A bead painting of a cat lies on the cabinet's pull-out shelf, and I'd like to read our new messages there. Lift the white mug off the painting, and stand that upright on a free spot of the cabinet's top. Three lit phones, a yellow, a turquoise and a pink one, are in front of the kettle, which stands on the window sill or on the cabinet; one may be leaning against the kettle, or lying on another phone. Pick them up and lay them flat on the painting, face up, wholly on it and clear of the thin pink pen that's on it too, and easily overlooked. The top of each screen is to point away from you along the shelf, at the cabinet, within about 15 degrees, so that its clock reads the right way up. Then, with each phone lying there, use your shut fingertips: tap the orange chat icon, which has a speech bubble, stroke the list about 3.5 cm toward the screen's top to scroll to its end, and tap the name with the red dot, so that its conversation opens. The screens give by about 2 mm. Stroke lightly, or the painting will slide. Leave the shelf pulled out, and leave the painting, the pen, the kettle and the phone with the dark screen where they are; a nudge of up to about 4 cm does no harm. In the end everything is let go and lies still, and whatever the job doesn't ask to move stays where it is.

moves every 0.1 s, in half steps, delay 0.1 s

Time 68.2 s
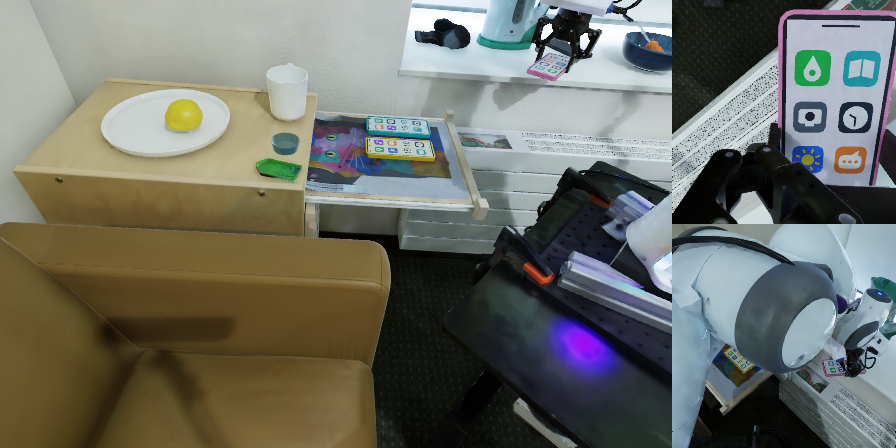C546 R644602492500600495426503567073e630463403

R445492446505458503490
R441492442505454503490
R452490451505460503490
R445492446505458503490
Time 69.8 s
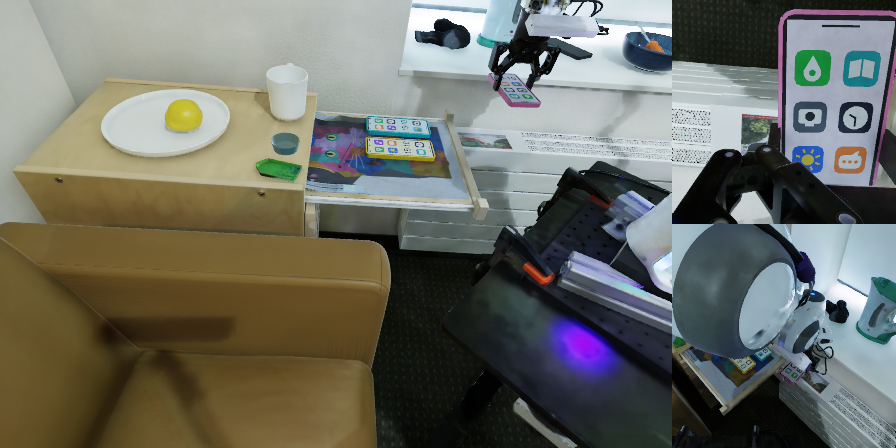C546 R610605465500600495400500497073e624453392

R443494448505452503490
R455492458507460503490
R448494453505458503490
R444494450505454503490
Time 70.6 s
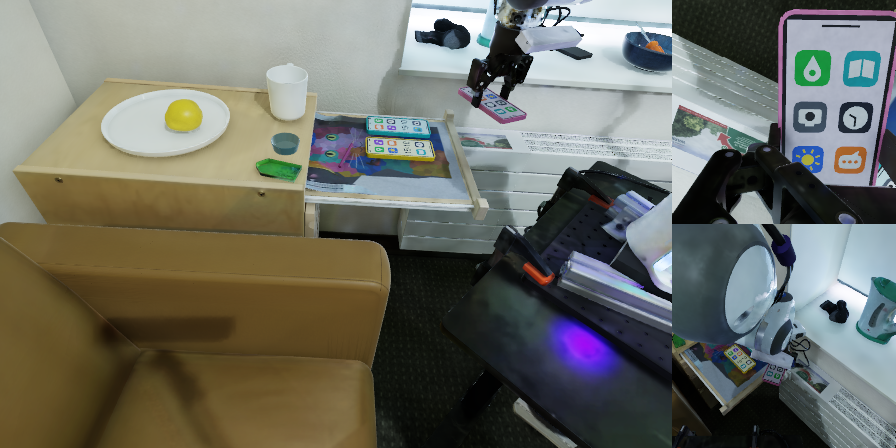C546 R594607451501600495408499461073e620452388

R449496455505458505490
R444498452505454505490
R456496462505462503490
R449498457505458503490
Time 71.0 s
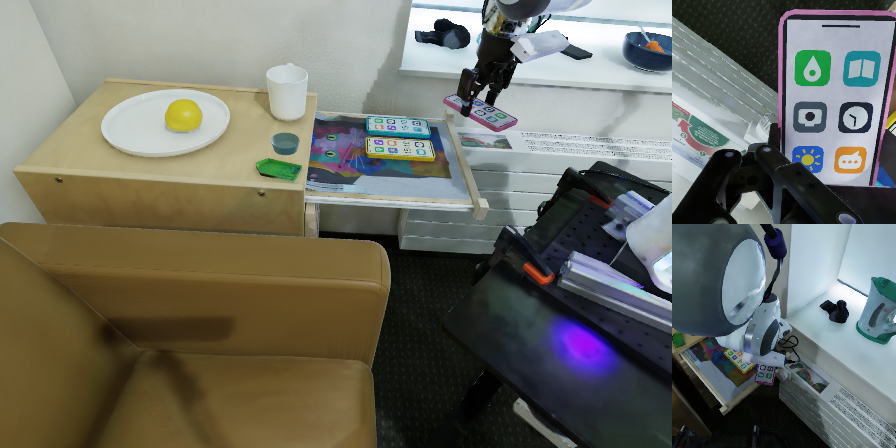C546 R585609444501600495417498444073e617451387

R442500454505454503490
R454498463505462505490
R447502458505458505490
R442506454503454506490
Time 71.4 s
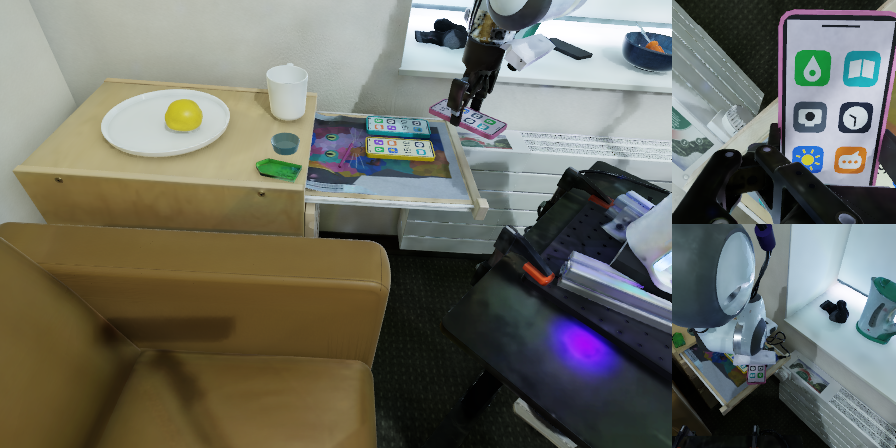C546 R577610438502600495429498430073e615451386

R454504465503460506490
R445508460503458506490
R439514457503454506490
R450514465503462506490
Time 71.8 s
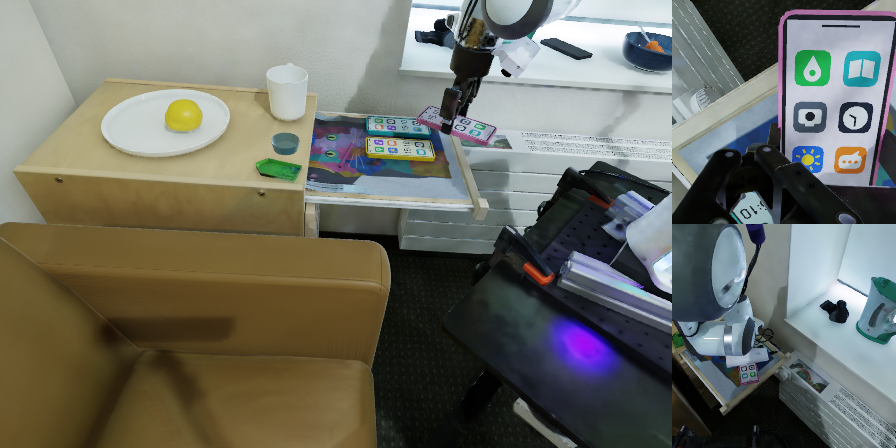C546 R570611431502600496443498418073e612452385

R443518458503458506490
R438520455501454506490
R448518465501462506490
R442522462501458506490
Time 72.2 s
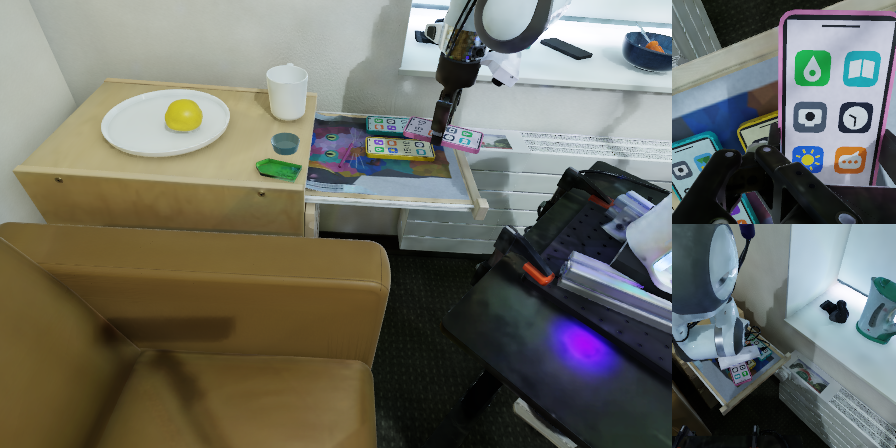C546 R562613424502600497460498408073e608453386

R435524461501454506490
R445522472501462506490
R439530469501464506490
R437538469501468506490
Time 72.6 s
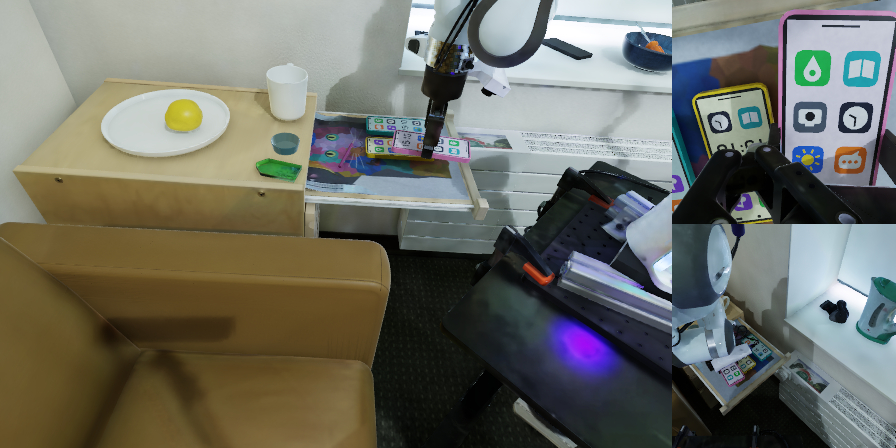C546 R556616418503600497477497403073e604455386

R437542469501470506490
R448536478501476504490
R462540492503484504490
R474540502503490504490
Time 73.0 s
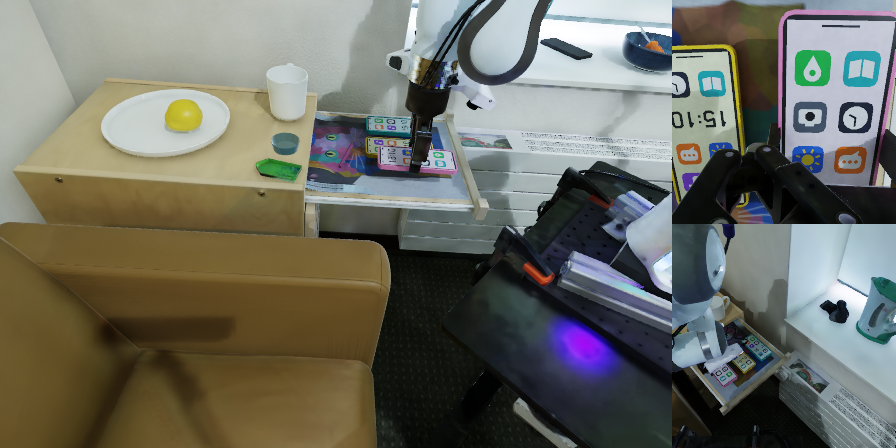C546 R548620411503600496489497401073e599459387

R481540507503494506490
R485536506501496506490
R485532506
R487528506
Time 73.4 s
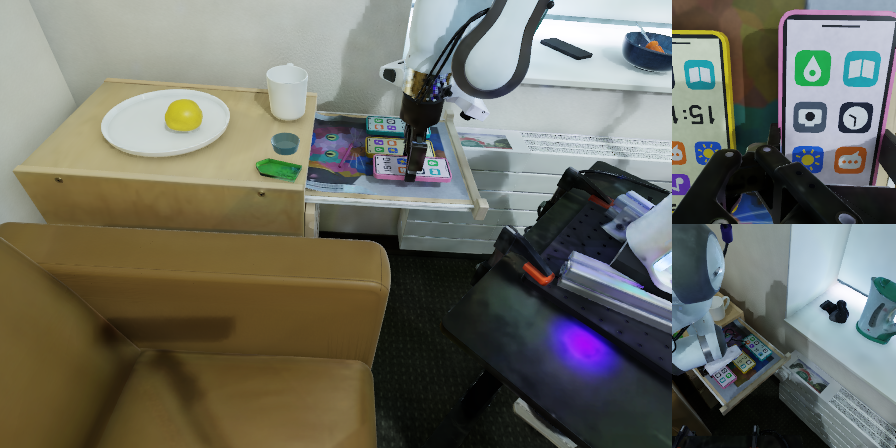C546 R547625411503600496492497400073e595462389

R487526506
R487524506
R487524506
R487518506
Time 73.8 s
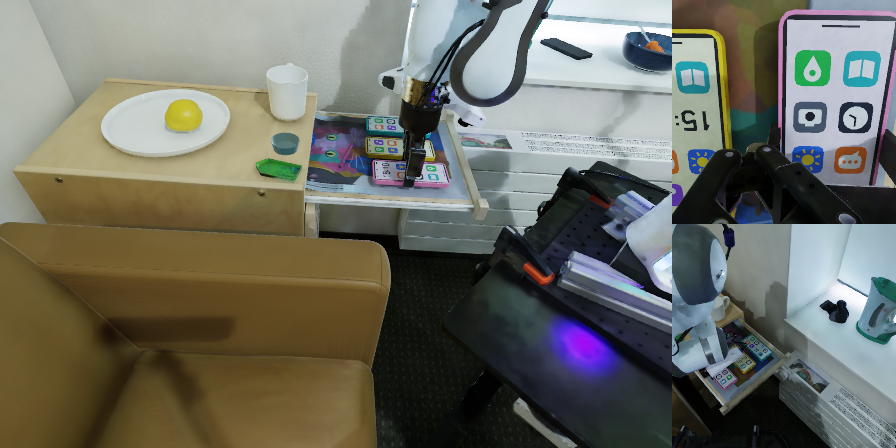C546 R547629411502600496493496400073e593465390

R487512506
R487508506
R489504506
R491502505
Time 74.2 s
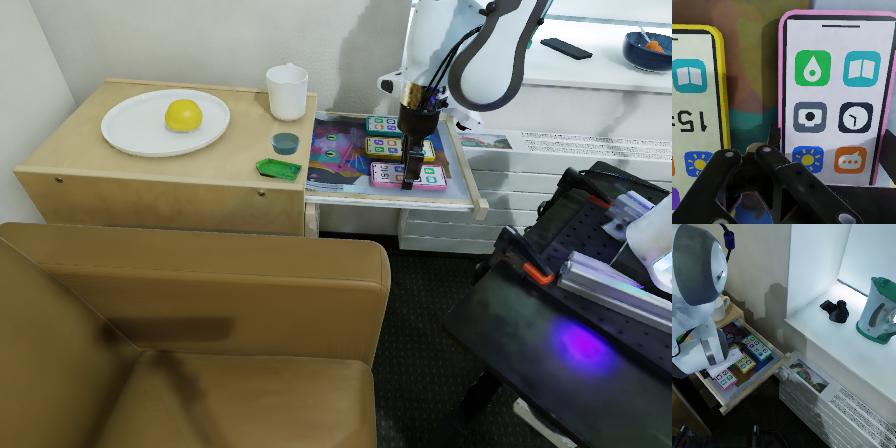C546 R546630411502600496493497400073e592466391

R494502503
hold
hold
hold
